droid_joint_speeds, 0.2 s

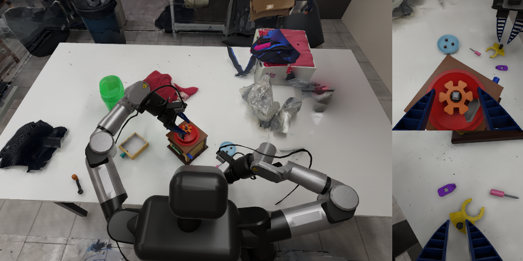R joints -57 -95 38 -140 69 -59 99, 255 -119 72, 9 51 -86, 78 -57 -26, 23. L joints -109 56 -87 -54 -27 -84 -16, 450 49 198, -13 -70 -70, -99 14 5, 61. Camera -130 -32 1051, 55 3 -83, 5 -100 0

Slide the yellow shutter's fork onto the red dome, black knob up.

[-0.06, 0.03, 0.00, -0.03, 0.04, -0.13, -0.04, 0.77, -0.07, 0.00, -0.15, 0.00, 0.09, 0.02, 0.04, 0.39]
